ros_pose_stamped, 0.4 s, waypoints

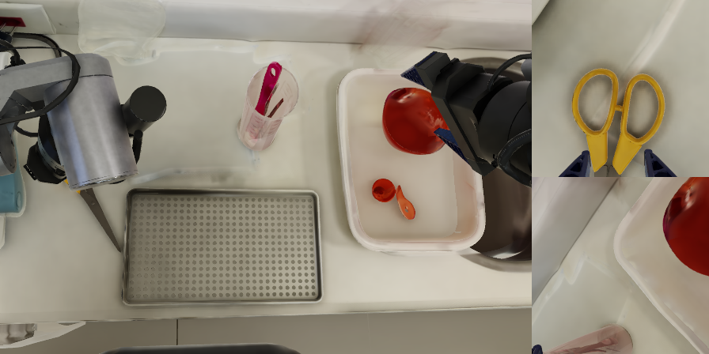R 421 -312 242, 57 10 -82, -61 -61 -50, 91. L 403 148 71, 21 28 -94, 64 -77 -9, 31. Camera 159 -22 837, 27 -14 -95, -3 -99 13
right_pose: {position: {x: 0.4214, y: -0.3119, z: 0.2423}, orientation: {x: -0.864, y: 0.403, z: -0.247, w: 0.174}}
right_gripper: {position: 0.0913}
left_pose: {position: {x: 0.4027, y: 0.1477, z: 0.0709}, orientation: {x: -0.928, y: -0.327, z: -0.150, w: 0.100}}
left_gripper: {position: 0.0314}

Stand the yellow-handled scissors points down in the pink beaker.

right_pose: {position: {x: 0.4214, y: -0.3119, z: 0.2423}, orientation: {x: -0.863, y: 0.404, z: -0.247, w: 0.174}}
right_gripper: {position: 0.0917}
left_pose: {position: {x: 0.4134, y: 0.1610, z: 0.0261}, orientation: {x: -0.953, y: -0.237, z: -0.151, w: 0.113}}
left_gripper: {position: 0.0256}
